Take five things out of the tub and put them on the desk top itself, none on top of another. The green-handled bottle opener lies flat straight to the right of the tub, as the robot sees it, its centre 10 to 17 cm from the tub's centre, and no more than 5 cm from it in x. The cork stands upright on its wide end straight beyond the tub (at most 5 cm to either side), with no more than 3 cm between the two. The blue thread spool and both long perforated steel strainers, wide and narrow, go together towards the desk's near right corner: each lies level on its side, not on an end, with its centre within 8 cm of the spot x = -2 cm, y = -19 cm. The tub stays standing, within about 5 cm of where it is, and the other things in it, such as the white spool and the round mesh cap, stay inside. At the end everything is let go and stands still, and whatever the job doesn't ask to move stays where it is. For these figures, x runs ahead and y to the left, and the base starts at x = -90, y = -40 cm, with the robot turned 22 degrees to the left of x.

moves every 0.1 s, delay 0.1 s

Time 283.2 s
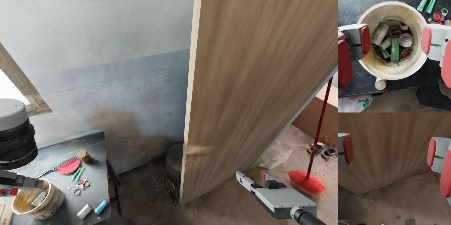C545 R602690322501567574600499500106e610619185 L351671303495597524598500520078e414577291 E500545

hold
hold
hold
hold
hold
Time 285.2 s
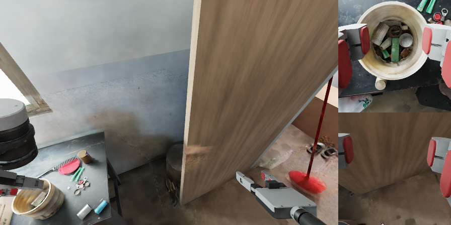C545 R602690322501567574600499500106e610619185 L351671303495597524598500520079e414577291 E500545

hold
hold
hold
hold
hold
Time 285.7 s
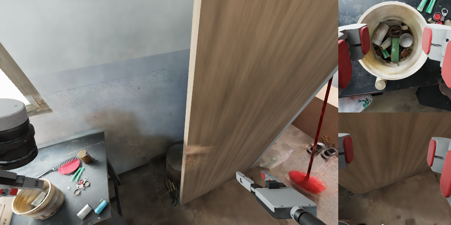C545 R602690322501567574600499500106e610619185 L351671303495597524598500520079e414577291 E500545

hold
hold
hold
hold
hold
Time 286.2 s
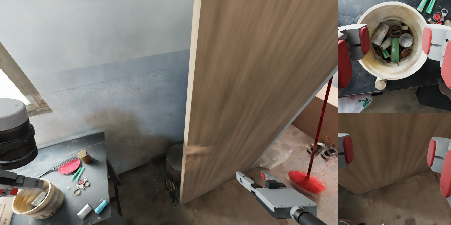C545 R602690322501567574600499500106e610619185 L351671303495597524598500520079e414577291 E500545

hold
hold
hold
hold
hold
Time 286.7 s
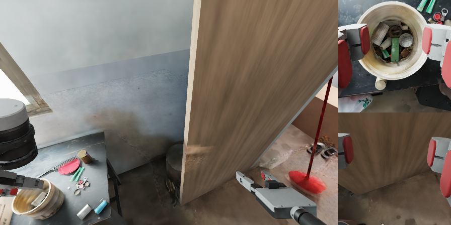C545 R602690322501567574600499500106e610619185 L351671303495597524598500520079e414577291 E500545

hold
hold
hold
hold
hold
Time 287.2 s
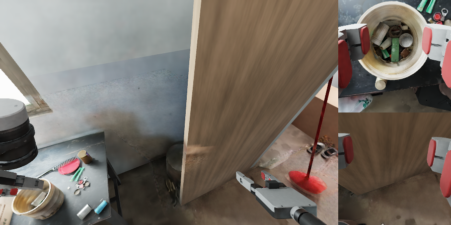C545 R602690322501567574600499500106e610619185 L351671303495597524598500520079e414577291 E500545

hold
hold
hold
hold
hold
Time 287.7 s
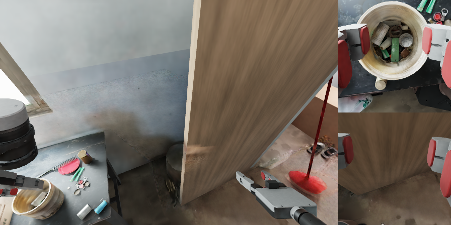C545 R602690322501567574600499500106e610619185 L351671303495597524598500520080e414577291 E500545

hold
hold
hold
hold
hold
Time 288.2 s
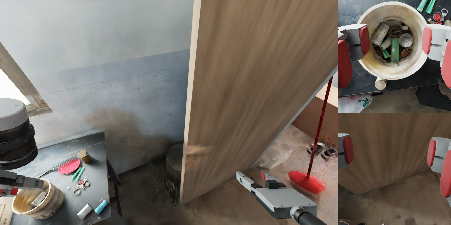C545 R602690322501567574600499500106e610619185 L351671303495597524598500520080e414577291 E500545

hold
hold
hold
hold
hold
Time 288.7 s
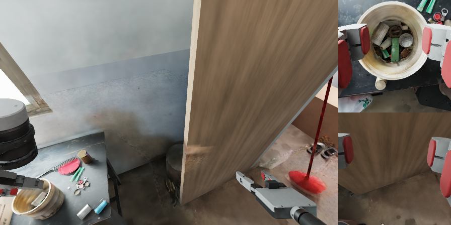C545 R602690322501567574600499500106e610619185 L351671303495597524598500520080e412577292 E500545

hold
L492502499501500495510
L485503498501499489511
L481502496501498488509e438514495
L480502497501499488507e440518488
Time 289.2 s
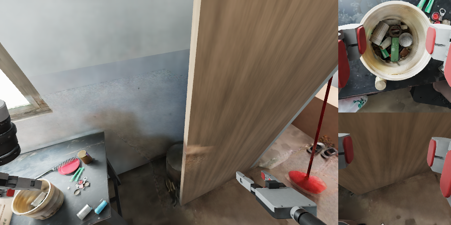C545 R602690322501567574600499500106e610619186 L348672302506597525597489520091e401578292 E500545

L487503495500500494500
L495501497
hold
hold
hold
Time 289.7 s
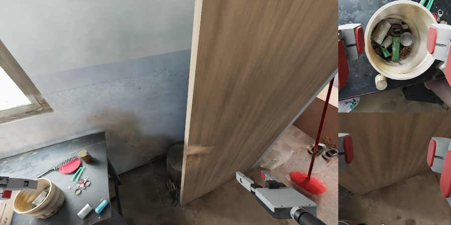C545 R602690322501567574600499500106e610619186 L344672302513596525596481521094e387582290 E500545

hold
hold
hold
hold
hold
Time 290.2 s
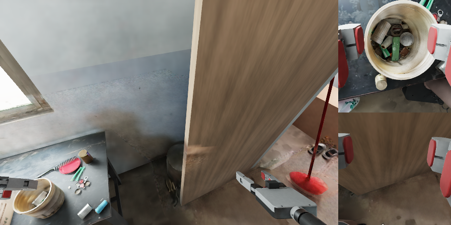C545 R602690322501567574600499500106e610619186 L344672302513596525596481521095e387582290 E500545

hold
hold
hold
hold
hold
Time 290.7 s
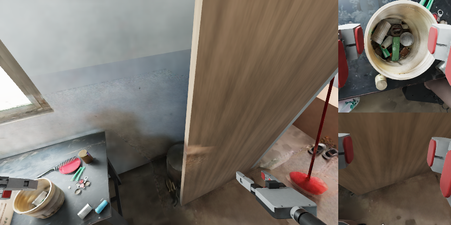C545 R602690322501567574600499500106e610619186 L344672302513596525596481521095e387582290 E500545

hold
hold
hold
hold
hold
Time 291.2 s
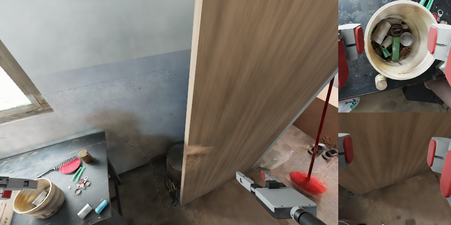C545 R602690322501567574600499500106e610619186 L344672302513596525596481521094e387582290 E500545

hold
hold
hold
hold
hold
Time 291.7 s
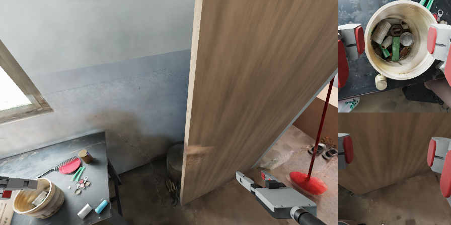C545 R602690322501567574600499500106e610619186 L344672302513596525596481521094e387582290 E500545

hold
hold
hold
hold
hold
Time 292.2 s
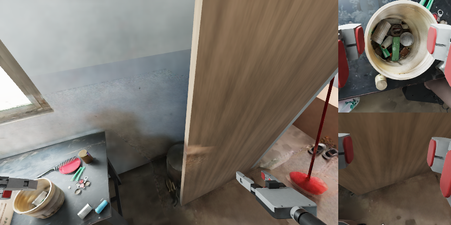C545 R602690322501567574600499500106e610619186 L344672302513596525596481521095e387582290 E500545

hold
hold
hold
hold
hold
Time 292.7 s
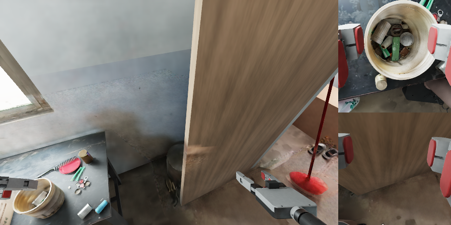C545 R602690322501567574600499500106e610619186 L344672302513596525596481521095e387582290 E500545

hold
hold
hold
hold
hold
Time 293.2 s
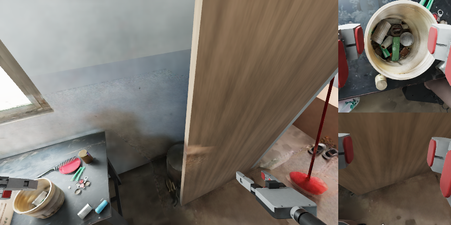C545 R602690322501567574600499500106e610619186 L344672302513596525596481521095e387582290 E500545

hold
hold
hold
hold
hold
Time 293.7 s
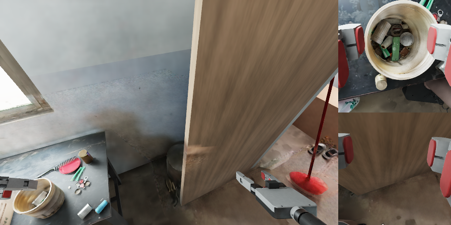C545 R602690322501567574600499500106e610619186 L344672302513596525596481521094e387582290 E500545

hold
hold
hold
hold
hold
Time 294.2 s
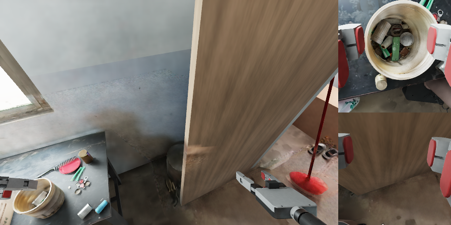C545 R602690322501567574600499500106e610619186 L344672302513596525596481521094e387582290 E500545

hold
hold
hold
hold
hold
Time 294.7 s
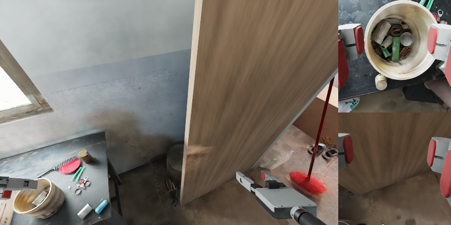C545 R602690322501567574600499500106e610619186 L344672302513596525596481521095e387582290 E500545

hold
hold
hold
hold
hold
